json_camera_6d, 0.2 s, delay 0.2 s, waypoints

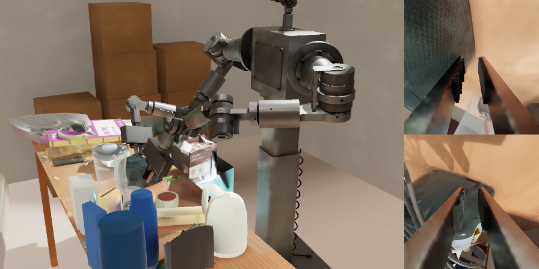R -306 126 2125, 11 98 -17, 68 5 74, 16. L -247 194 1946, -43 78 45, 51 62 -59, 16. Camera 911, 0 -94 -34
{"right": {"position": [-0.306, 0.126, 2.125], "rotation": [-0.729, 0.193, 0.656, 0.676, 0.052, 0.735], "gripper": 0.016}, "left": {"position": [-0.247, 0.194, 1.946], "rotation": [0.743, 0.027, 0.669, 0.512, 0.622, -0.593], "gripper": 0.016}}

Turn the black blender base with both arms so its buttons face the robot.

{"right": {"position": [-0.309, 0.126, 2.125], "rotation": [-0.728, 0.196, 0.657, 0.677, 0.053, 0.734], "gripper": 0.020}, "left": {"position": [-0.247, 0.194, 1.945], "rotation": [0.736, 0.013, 0.677, 0.522, 0.625, -0.580], "gripper": 0.021}}
